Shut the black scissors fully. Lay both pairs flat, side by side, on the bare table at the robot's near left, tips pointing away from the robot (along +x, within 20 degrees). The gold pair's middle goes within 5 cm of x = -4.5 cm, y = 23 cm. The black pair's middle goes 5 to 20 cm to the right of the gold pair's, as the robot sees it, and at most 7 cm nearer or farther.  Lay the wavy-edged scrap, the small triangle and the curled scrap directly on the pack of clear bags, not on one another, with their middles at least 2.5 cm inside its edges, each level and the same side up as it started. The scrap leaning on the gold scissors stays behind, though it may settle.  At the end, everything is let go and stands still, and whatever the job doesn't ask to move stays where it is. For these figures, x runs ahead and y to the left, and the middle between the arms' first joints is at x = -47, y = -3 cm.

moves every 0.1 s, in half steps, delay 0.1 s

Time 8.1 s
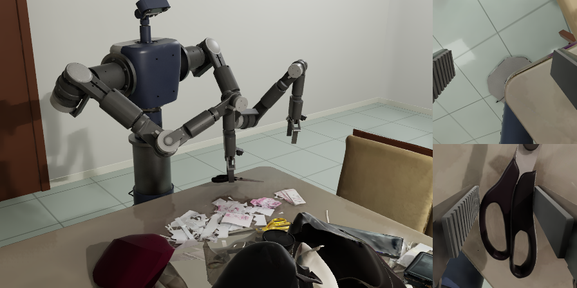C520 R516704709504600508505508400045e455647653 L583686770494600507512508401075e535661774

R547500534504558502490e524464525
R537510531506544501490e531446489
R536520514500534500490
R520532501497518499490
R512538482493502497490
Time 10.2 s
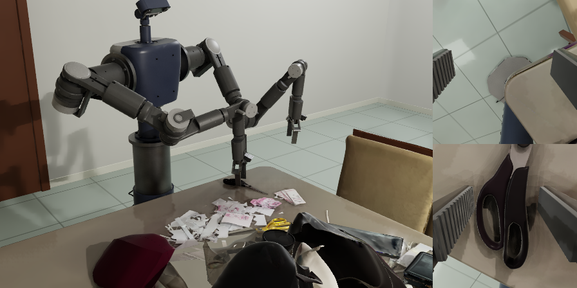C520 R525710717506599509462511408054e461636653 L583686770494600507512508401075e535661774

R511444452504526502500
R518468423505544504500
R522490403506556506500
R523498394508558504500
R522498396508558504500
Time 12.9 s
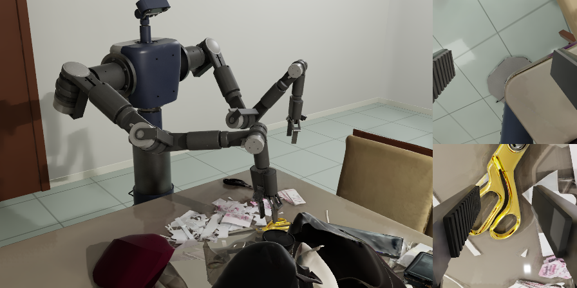C520 R546706626515598516425501566044e453632619 L583686770494600507512508401075e535661774

R494536492
R496526498
R497514499
R500506500500502500473
R500502500500502500473
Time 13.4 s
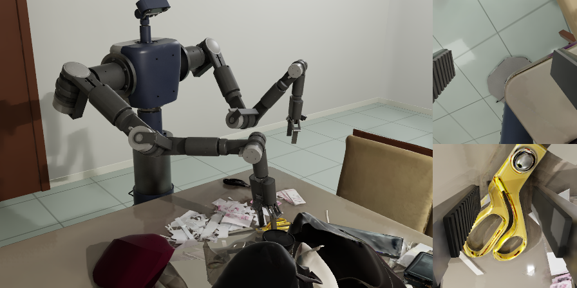C520 R545712624515598516426501567040e452634619 L583686770494600507512508401075e535661774

R500500500500500500482
R500502500500500500488
R500500500500500500488
R500500500500500500488
R503486501503500491490
R508472504506500484490
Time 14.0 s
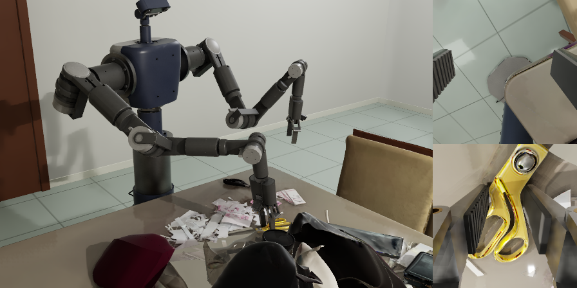C520 R545712624516597516426501568030e451635618 L583686770494600507512508401075e535661774

R519478504506500484490
R534482508506500487490
R537476512503500491490
R534468516502500492490
R521460510
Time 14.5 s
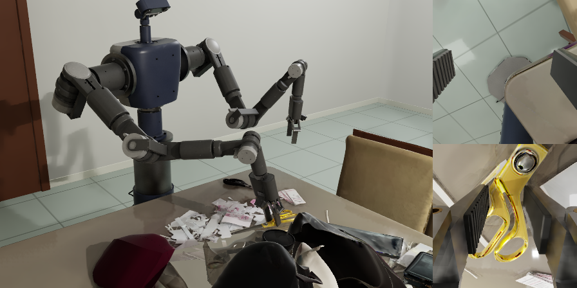C520 R551707627527594520427506568030e448638616 L583686770494600507512508401075e535661774

R509458503
R507472500
R504490499
hold
hold
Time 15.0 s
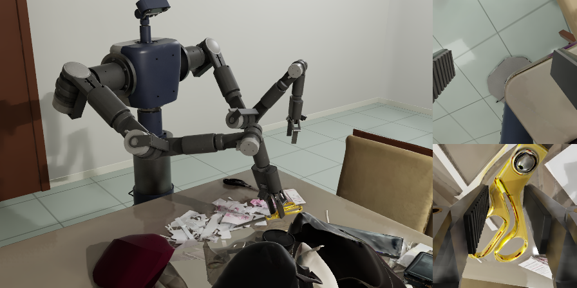C520 R553701627528594520427507568030e450636617 L583686770494600507512508401075e535661774

R487500521500484500490
R474500541498470501490
R459502561496454501490
R449502579496440501490
R446504584494438502490
R447504583494438502490
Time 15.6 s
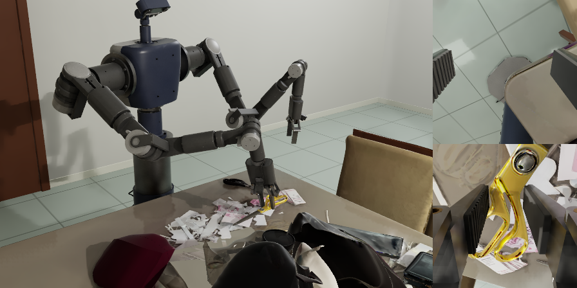C520 R544699642519594527407509534030e449637618 L583686770494600507512508401075e535661774

R446504584494436502490
R445502587496438501490
R445502587494438499490
R445504587493436500490
R447504586494436502490
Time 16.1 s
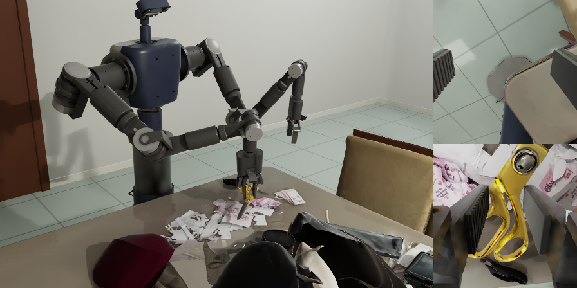C520 R529701664501596528404509475030e452639623 L583686770494600507512508401075e535661774

R446502589494436502490
R448500588496438501490
R447502586496436501490
R445502587493436500490
R444500590493436500490
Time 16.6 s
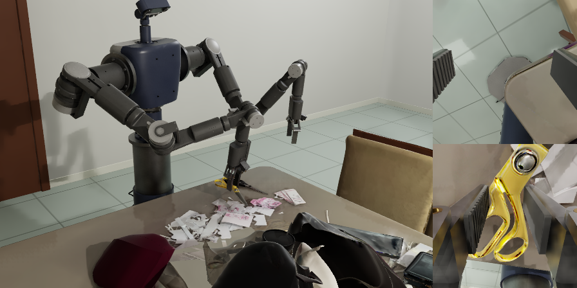C520 R514702686486597519435505424030e457638634 L583686770494600507512508401075e535661774

R447502586496434501490
R448504585496436501490
R461520564496454501490
R473536547497472499490
R486546522498488501490
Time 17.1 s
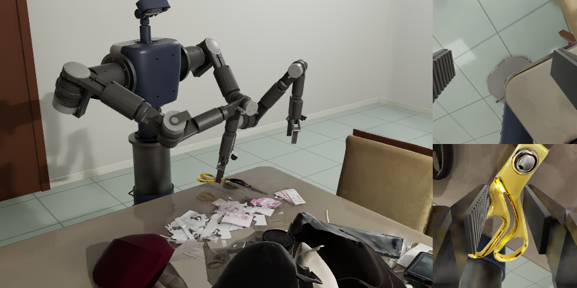C520 R503704705481598505481501402030e460637648 L583686770494600507512508401075e535661774

R493548507
R497530499
R497514499
R498506501500500500515
R498502501500500500515
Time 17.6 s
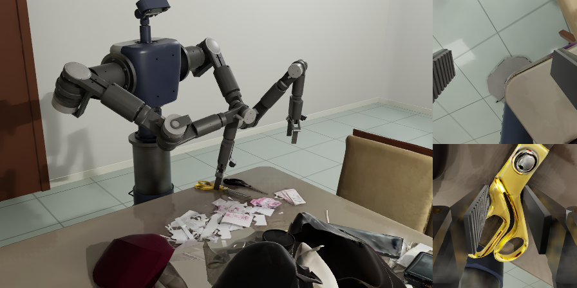C520 R501712708480598504484501401030e459640650 L583686770494600507512508401075e535661774

R500500500500500500513
R499500498500500500505
hold
hold
hold
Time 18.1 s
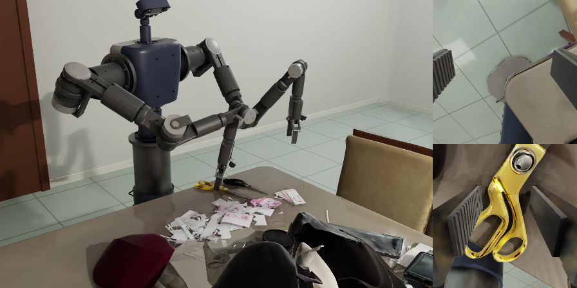C520 R501712707480598504484501401041e459640650 L583686770494600507512508401075e535661774

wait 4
R506478498
R511456498
R527448479498512497500
R538450460497524495500
R551472432496540493500
R562494409494554492500
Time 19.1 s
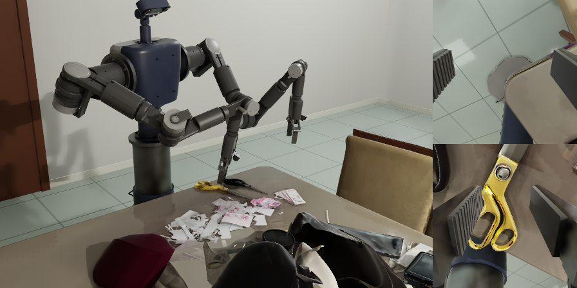C520 R506703701482598505471499404041e461635647 L583686770494600507512508401075e535661774

R562504399494558492506
R561504400494558492506
R559504401494558492507
R558504404494558492505
R561504400494558492505
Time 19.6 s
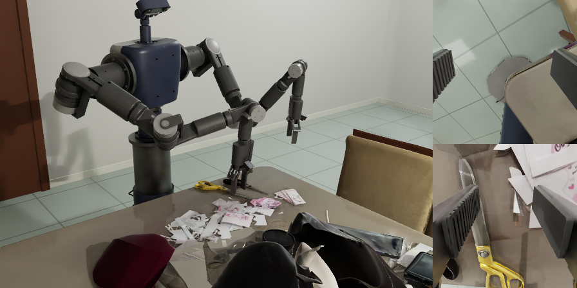C520 R523703677493600507426499432046e459634635 L583686770494600507512508401075e535661774

R559504401496558493500
R557504405496558493505
R557504405494556492500
R552506415494552492505
R543510431496546493500
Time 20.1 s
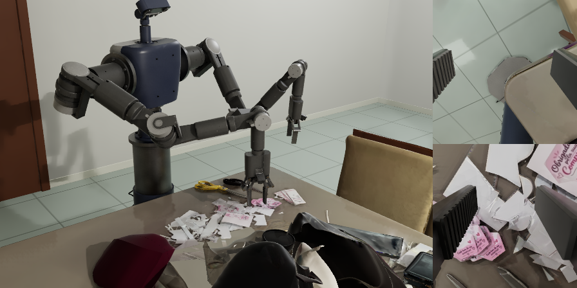C520 R539705652503600502402504480050e458631630 L583686770494600507512508401075e535661774

R526524459498524497500
R509536484
R501524497
R498506501
hold
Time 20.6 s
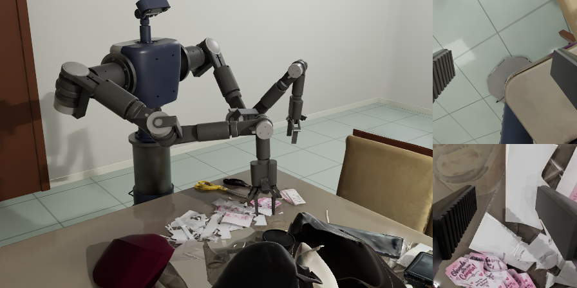C520 R544709643506600500400506496051e459630630 L583686770494600507512508401075e535661774

hold
R500516500 L486504483499504503500
R503534501 L473508467498506504500
R499528503 L452516443497512507491
R497516502 L437522424497516509491
R507506496 L427526412495518511485
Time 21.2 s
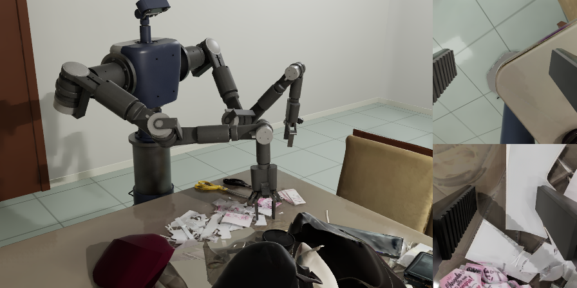C520 R544714643506600500400506496051e459630631 L576688762491599506506507400069e531661771

R516502492 L421528406493520512492e455512479
R518498491 L414526406494520513487e474520501
R518498491 L417526416496520512492
R513498494 L413524423497518509490
R508498497 L409520428497514507500
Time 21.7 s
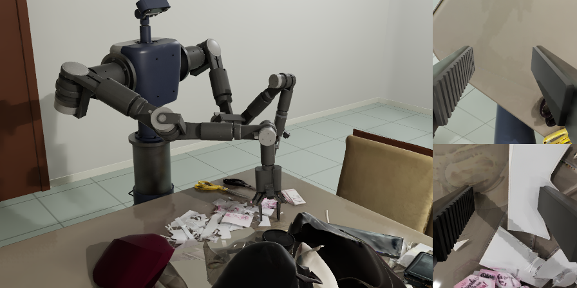C520 R548714642506600500400506496054e462626634 L555694738482598503489501401047e521665767

R504488499 L400518432499510503500
R500476500 L397516439
R478464500501500504500 L394516446
R460454501501500509500 L395512450
R476488497 L394512448e497506502
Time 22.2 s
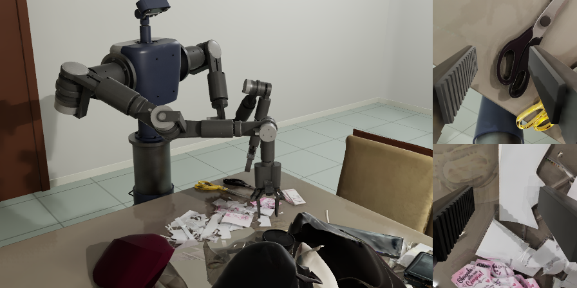C520 R545709642503600501400503496054e462625634 L529698720480598503485500401043e516669768

R497522495 L394512448e502500499
R499520498 L404514456
R497506499 L410516459
L442526474e515498504
L473534489e527502516
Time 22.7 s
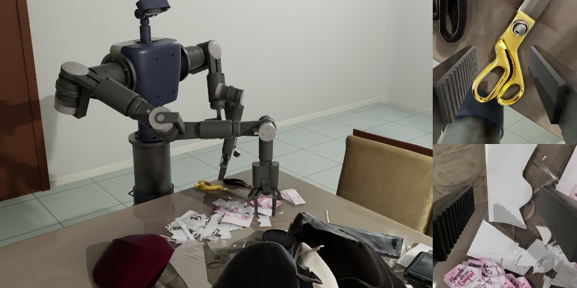C520 R544710641502600501400502497054e461626632 L503702707479598503484499401043e515669767

L498522501
L502508503
hold
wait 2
R498514501 L498512504
R496528498 L498524508
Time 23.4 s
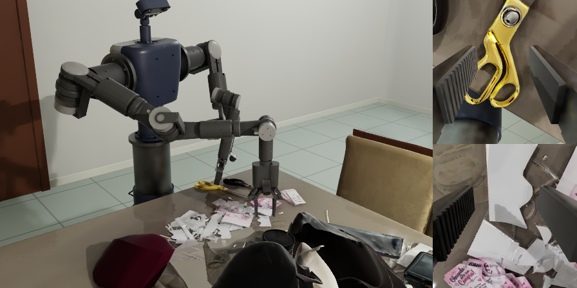C520 R544710641502600501400502496054e461626632 L501706706480598503484500401043e518669769

R494524499 L500528507e524506522
R497516499 L501528504e529502522
R498508501498502501495 L506520506
R498502501498502501495 L502512503
R501500502500500500495 L500506500500500500475
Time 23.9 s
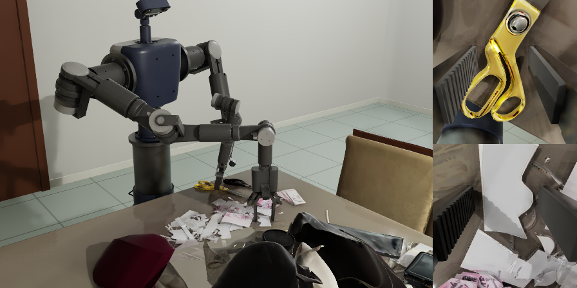C520 R543714641502600500400502497052e461628632 L501711707480598503483500401043e521670772

R500500500500500500494 L500502500500500500475e509498503
R500500500500500500495 L500500500500500500484e511496502
R500500500500500500494 L501502502500500500490
R500500500500500500494 L501502502500500500490
R500500500500500500495 L501500502500500500490
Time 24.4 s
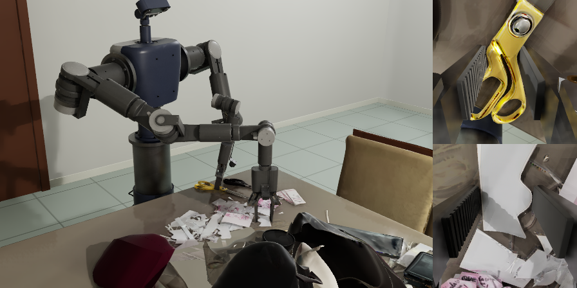C520 R543714641502600500400502497045e461628633 L501712707480598503484499401029e522670773

R500500500500500500494
R500500500500500500495
R502500499500500500495
R503500501500500500507
hold
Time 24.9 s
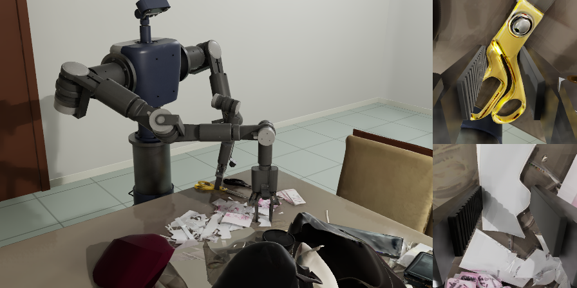C520 R543714641501600500400501497041e461627633 L501712707479598503484499401029e523670773

L500476500
L500452500
L501446497
L498446494
L498470494e518480488
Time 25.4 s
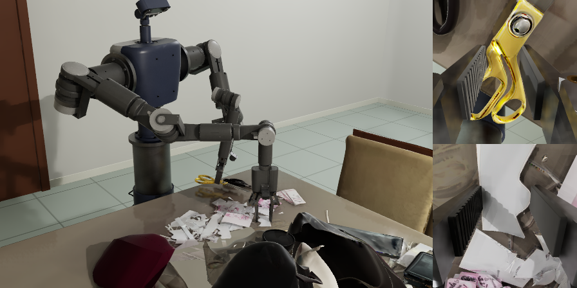C520 R543714641501600500400501497041e461627633 L501704708480598504484501401029e523668770

L499490496e521488498
L506498501
hold
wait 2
R500480500 L519500511
R499460498 L540500524
